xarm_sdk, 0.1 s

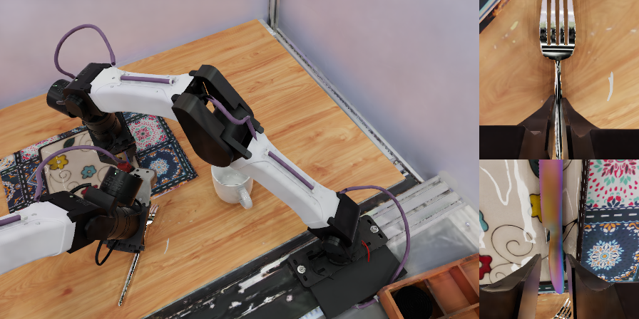R 405 10 48, 32 -1 -95, -2 -100 1, 28. L 204 44 20, 30 -24 -92, -62 -79 0, 7. Camera -147 -38 721, 51 -23 -83, -46 -89 -4
right.set_servo_cartesian([405.0, 10.0, 48.5, 179.6, -18.4, -0.9])
right.set_gripper_position(282)
left.set_servo_cartesian([203.9, 43.9, 20.4, -179.9, -22.5, -38.1])
left.set_gripper_position(70)

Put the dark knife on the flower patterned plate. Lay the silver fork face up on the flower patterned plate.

right.set_servo_cartesian([403.1, 10.9, 40.2, 178.7, -17.4, -0.6])
right.set_gripper_position(287)
left.set_servo_cartesian([196.3, 51.1, 67.3, -180.7, -24.0, -37.7])
left.set_gripper_position(0)
